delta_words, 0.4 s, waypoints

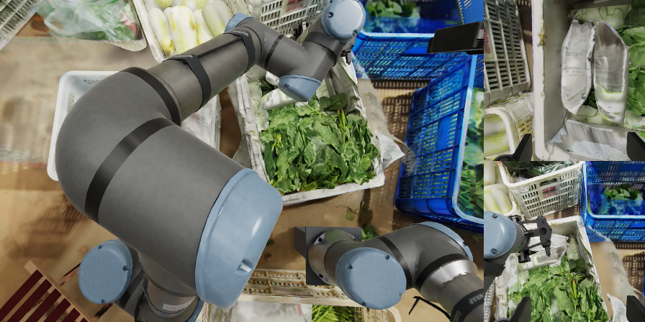R 315 337 225, -1 88 47, 100 1 0, 87. L 156 699 431, -8 94 33, 20 34 -92, 87. Camera 1129, -1 99 16, 100 1 0

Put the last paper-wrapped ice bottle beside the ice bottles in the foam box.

R right 0 open 1 L right 1 up 3 away 1 tipaway 0 open 1
